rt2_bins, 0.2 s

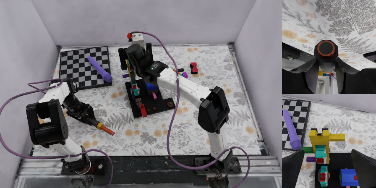R 444 67 254, 90 23 -38, 24 -97 0, 91. L 206 287 71, -15 -22 -96, 86 -51 -2, 30. Camera -181 24 963, 51 2 -86, 0 -100 -2

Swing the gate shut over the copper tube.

0 128 128 128 128 128 128 2 128 128 128 128 127 128 210
